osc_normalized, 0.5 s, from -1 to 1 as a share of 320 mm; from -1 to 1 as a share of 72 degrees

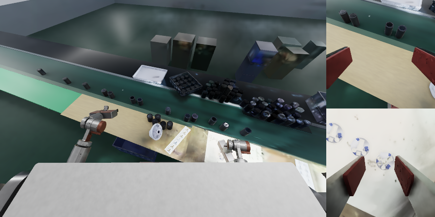R 268 -503 61, 2 -31 -95, -99 -16 4, 41. L 556 422 294, 74 1 -68, 3 -100 2, 84. Base. Camera 62 2 1005, 59 0 -81, 0 -100 0

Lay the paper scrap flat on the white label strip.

[0.103, 0.091, -0.042, 0.064, 0.074, 0.327, 0.05, 0.000, 0.000, 0.000, 0.000, 0.000, 0.000, -1.00, 0.000, 0.000, 0.000]
